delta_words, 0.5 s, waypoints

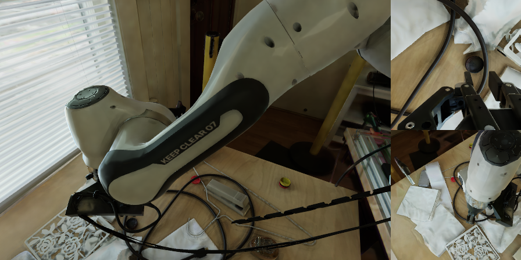R -166 531 311, 1 100 1, -100 1 -2, 28. Camera 600, 1 64 77, 100 -1 0

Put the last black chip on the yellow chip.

R left 1 down 48 away 1 tipaway 0 close 18
